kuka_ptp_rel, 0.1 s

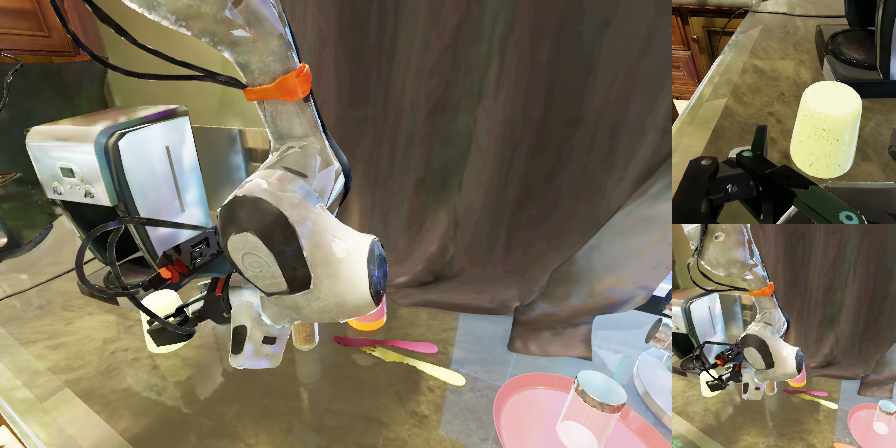R joints -10 12 -9 -154 61 105 12, 296 112 97, -11 91 -39, 99 12 -1, 89. Camera 84 -297 405, 79 45 -42, 48 -87 -3

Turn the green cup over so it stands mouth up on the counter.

PTP_REL {A1 -0.38, A2 1.02, A3 -0.04, A4 -0.36, A5 1.66, A6 -0.55, A7 -1.32}
